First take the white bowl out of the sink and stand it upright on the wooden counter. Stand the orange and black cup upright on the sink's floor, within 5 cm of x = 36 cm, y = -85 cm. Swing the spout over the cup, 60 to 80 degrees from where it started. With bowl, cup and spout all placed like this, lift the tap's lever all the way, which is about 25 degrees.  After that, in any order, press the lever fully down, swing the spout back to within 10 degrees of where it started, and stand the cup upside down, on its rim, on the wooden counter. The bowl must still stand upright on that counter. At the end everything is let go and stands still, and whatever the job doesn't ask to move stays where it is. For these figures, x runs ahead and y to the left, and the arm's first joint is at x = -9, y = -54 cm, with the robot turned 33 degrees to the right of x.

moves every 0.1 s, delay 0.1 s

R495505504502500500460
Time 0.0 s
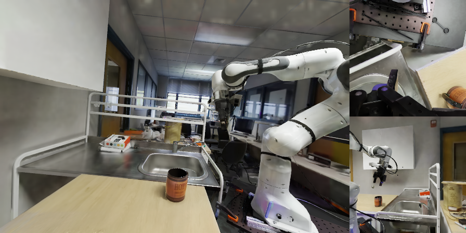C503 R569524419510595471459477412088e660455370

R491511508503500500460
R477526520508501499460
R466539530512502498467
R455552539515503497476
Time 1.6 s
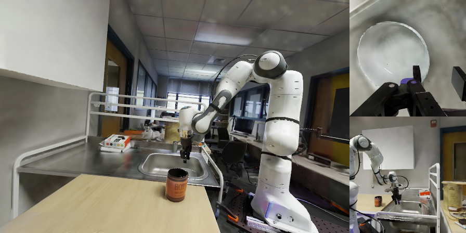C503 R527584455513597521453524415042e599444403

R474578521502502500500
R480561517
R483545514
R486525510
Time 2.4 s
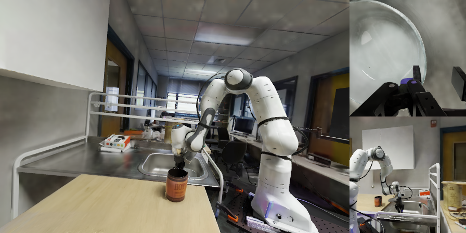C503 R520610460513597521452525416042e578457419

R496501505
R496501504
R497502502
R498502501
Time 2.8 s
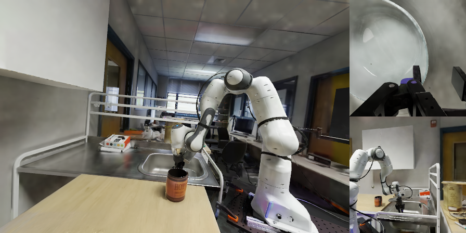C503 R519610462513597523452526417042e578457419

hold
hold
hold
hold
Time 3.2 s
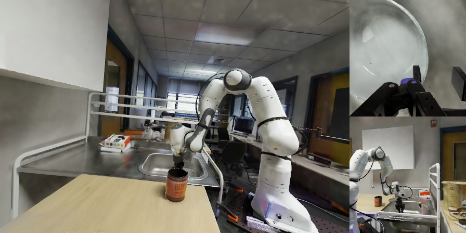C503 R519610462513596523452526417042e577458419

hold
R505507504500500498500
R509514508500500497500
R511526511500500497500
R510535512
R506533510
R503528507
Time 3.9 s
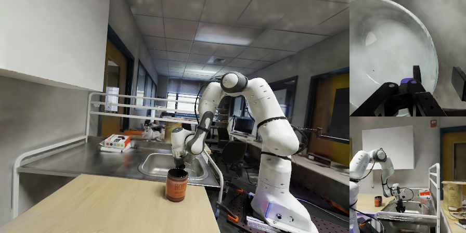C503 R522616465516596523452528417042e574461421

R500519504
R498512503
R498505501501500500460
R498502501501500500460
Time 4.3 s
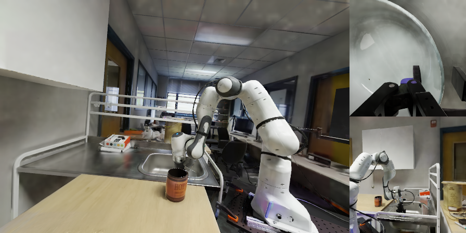C503 R523623466516596523452528417040e571465424

R498500500501500500461
R499500500500500500470
R499500500500500500480
R500500500500501500489
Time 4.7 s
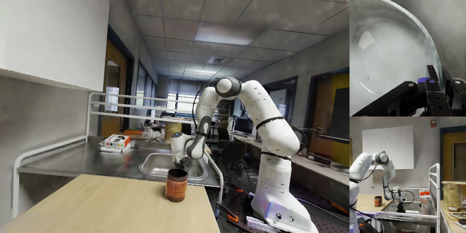C503 R523623466516596523453528417009e570465424

R500499501500501500493
R500498501500500500493
R500498501500500500493
R500498501
R500498501
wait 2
R500492500
R500486500
R500472500
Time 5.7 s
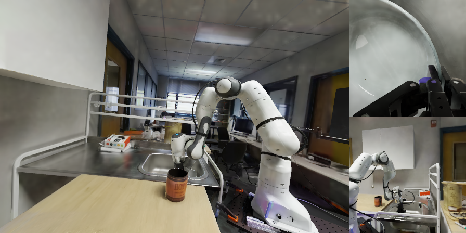C503 R522623466516596523452528417007e571465424

R501459499
R503457498
R508460496
R512471494499499497493
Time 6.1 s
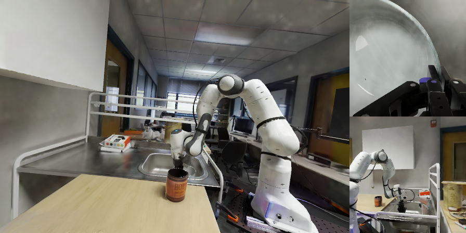C503 R519616468514596524451528417007e573462422

R514482493498499497493
R514489492498499497493
R512492493498499497493
R511492493498499497493
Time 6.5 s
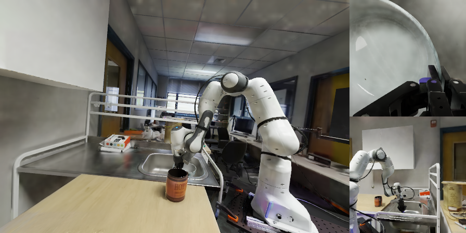C503 R520613468514596524451528418007e576460421

R510491494498499497493
R509491495
R506493497
R504495498
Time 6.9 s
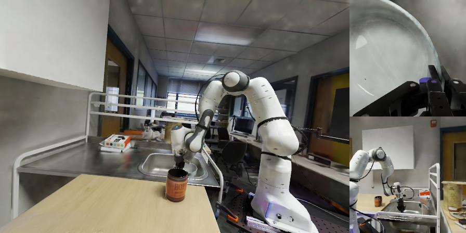C503 R522611466516596523452528417007e577459420

R502498499
hold
R499502501
R498502501
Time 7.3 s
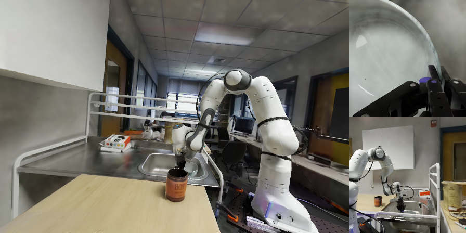C503 R523610466517596523453528417007e578457420

R498502501
R498502501
R498502501
R498502501
R498502501
R498502501
R498502501
R498502501
R498502501
R498502501
R498502501
R498502501
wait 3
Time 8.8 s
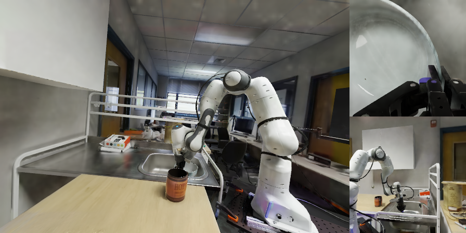C503 R522611466517596523453528417007e578458420

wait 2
R498491498
R497484496500500501493
R492462491500500502493
R489441487499500503493
R486422482499499503493
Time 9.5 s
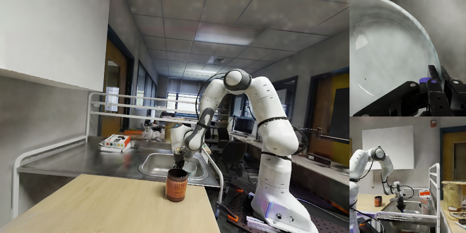C503 R519606465515596521451526417007e580455417

R485410478499498504493
R482413469500496503493
R479421462500494503493
R471441451500491502493
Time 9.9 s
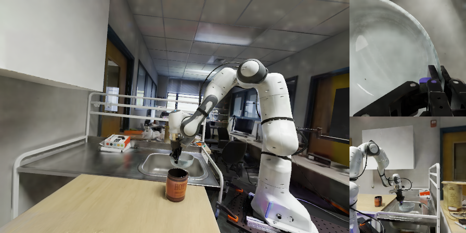C503 R511585459511597520451523416007e588449410

R463458443500489501493
R456476438500487500493
R452488437500486499493
R450495438500486498493
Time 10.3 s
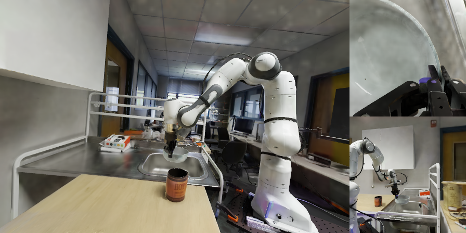C503 R497572438505598521463522410007e592446402

R448499439500487498493
R447502439500488499493
R447502438501488499493
R450502436502488499493
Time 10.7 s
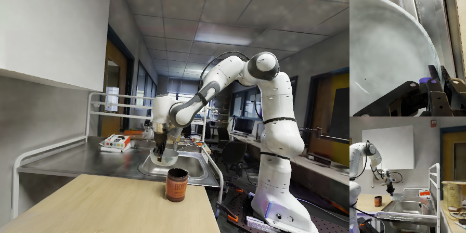C503 R485571420503598520476520405007e586448400

R452501435502488499493
R455501433503488499493
R458501432503488500493
R461501431503489500493
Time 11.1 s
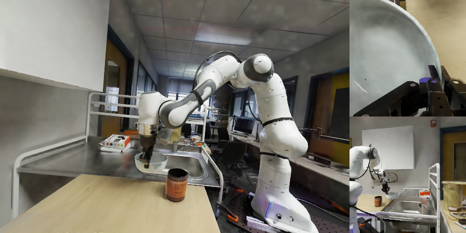C503 R471572395500598520492520402007e577453397

R464501429503489500493
R466501428503489500493
R466501428504489500493
R469509434504490501493
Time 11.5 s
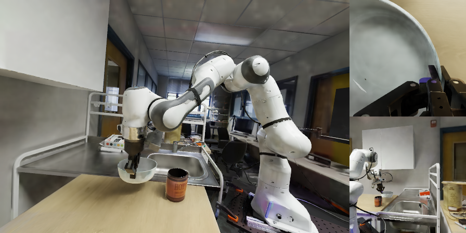C503 R463572371498598519505519402007e569458392

R470516441503491501493
R477526464503495501493
R482532485503498501493
R487529500503500501493
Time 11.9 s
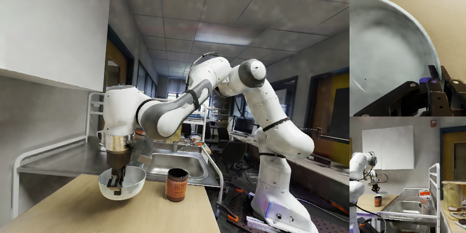C503 R459576355496598519514519403007e562464387

R488523507503501502493
R488515506503501503493
R488510504502501504493
R489505502502501504493
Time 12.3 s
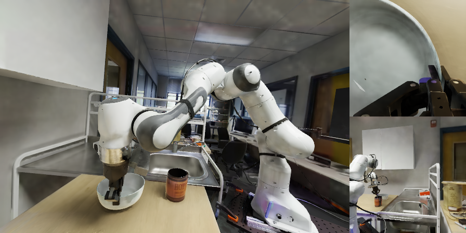C503 R459584356499598520515520403007e558468387

R490503501502501504493
R490503501502501504493
R490503501502501504493
R490503501502501504493
R490503501502501504493
R492502501502500503493
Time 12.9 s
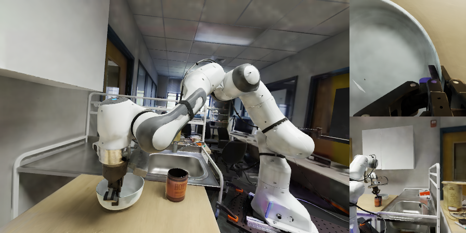C503 R458584356497598521514521403007e558469387

R495501500
R497500500
hold
hold
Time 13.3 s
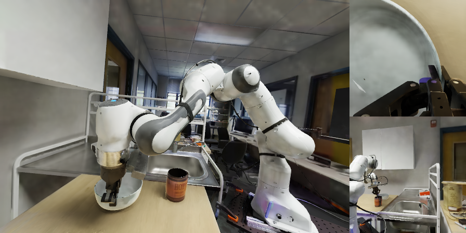C503 R456585356495597522513523403007e557469386

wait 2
R501502501
R501505501
R501506501
R501509500
R501512500
R501513500
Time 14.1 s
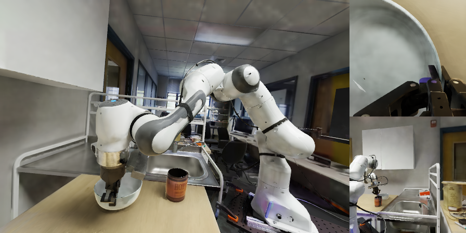C503 R456585356495597522513523404007e557469386

R502513500
R500500500500500500493
hold
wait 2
R500500500500500500527
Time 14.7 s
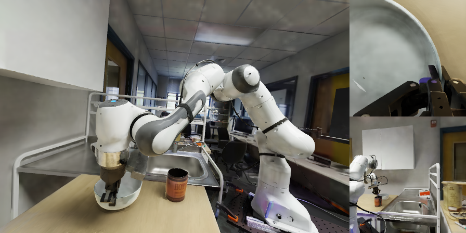C503 R455585356494597523513523404007e557469386

R500500500500500500527
R500500500500500500527
R503502499500500499517
R504503500500500499508
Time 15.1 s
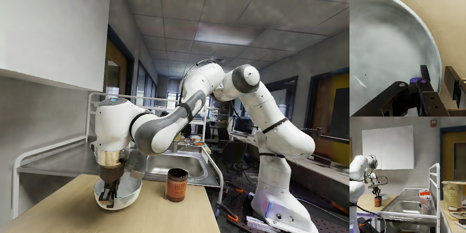C503 R454584356494597523513523404029e557469386

R504503500
R504503501
R504503501
R504503500
R503502500
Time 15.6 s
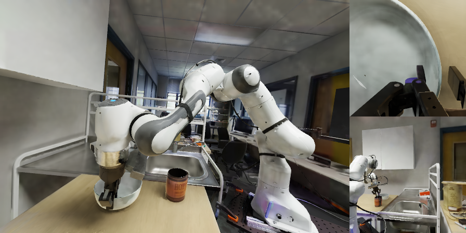C503 R455585356494597523513524404033e557470386

R502501500
hold
R501492498
R502485496
R506464494499501500500
R510445491498503500500
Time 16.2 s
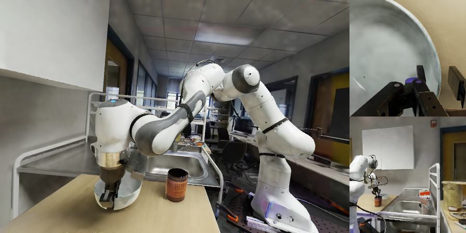C503 R455585356494597523513524404033e558469386

R528434501495509500500
R544432513491514500500
R561443527488519500500
R573454539486522500500
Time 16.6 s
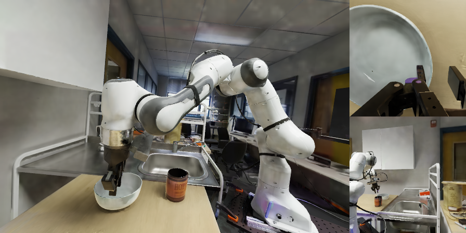C503 R459569354495598517504517402033e566461386

R581468544485525501500
R583479545485526502500
R584488544485525503500
R583494543486523503500
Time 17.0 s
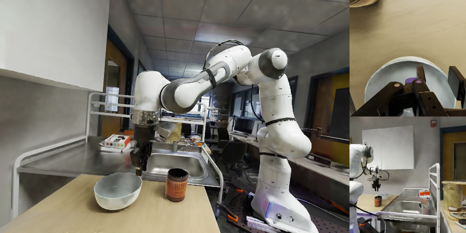C503 R478559365500600501478501403033e586448390

R575501539490518504500
R566507536493513504500
R550509526497507504500
R536509519499503504500
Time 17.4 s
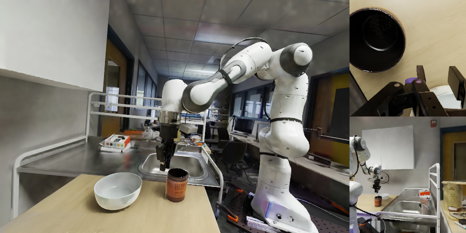C503 R498560375498599489459489409033e605442388

R521505511500501503500
R511502507
R504499505
R501499504500499503500
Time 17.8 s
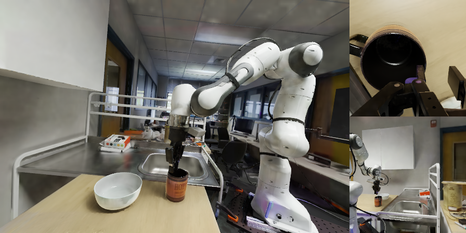C503 R505563378497599489456489411033e612441386

R501498504500499503500
R501499503
R502498503
R501498502
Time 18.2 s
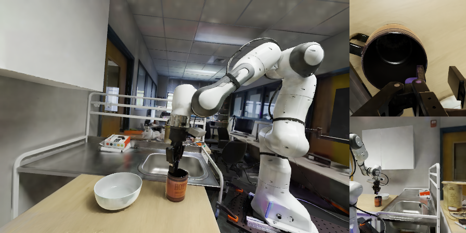C503 R505562379496599489457488411033e613441386

hold
hold
hold
hold
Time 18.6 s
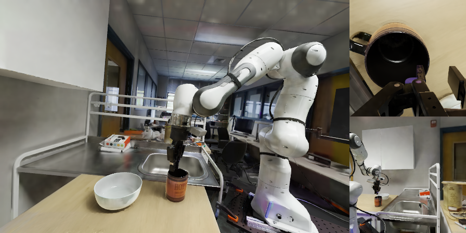C503 R505562379495599489457488410033e614441386

hold
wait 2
R501510501
R503519502
R502531501
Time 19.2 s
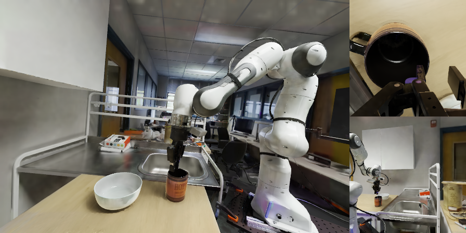C503 R506563379494599489457488410033e613441386

R501539499
R499536497
R497529497
R496520497
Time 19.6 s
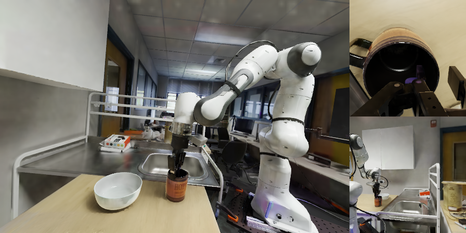C503 R507571379494599489457488411033e610441387

R495514498
R496509499499499499466
R497506499500499499466
R497504499500499499469
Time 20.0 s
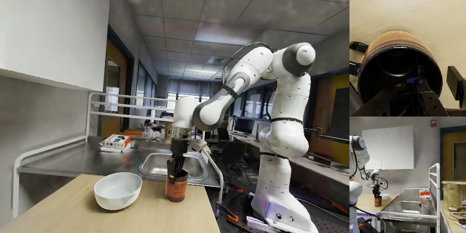C503 R507575379494599489457487411026e606442387

R496503499500499499479
R496503499500499499488
R497504499500499499491
R497504499500499499491
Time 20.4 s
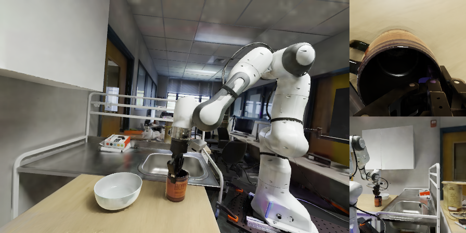C503 R506575379494599489457487411009e606442387

R497504499500499499491
R497504499
R497504499
R497504499
R497504499
R497497499
R497491499
R497477499
R497464499
R499460500
R500460501
R503468503
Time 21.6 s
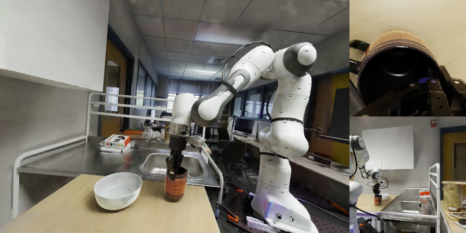C503 R505569378495599488458487410008e608441387

R504476503
R504483503
R504486502
R504487502
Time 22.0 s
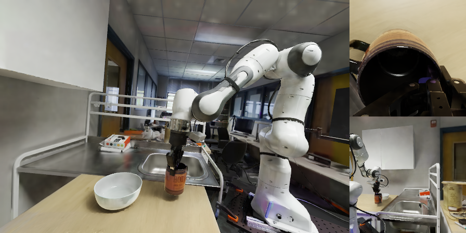C503 R505567378494599489458487410008e611441386

R504487502
R503487502
R501489501
R501493499
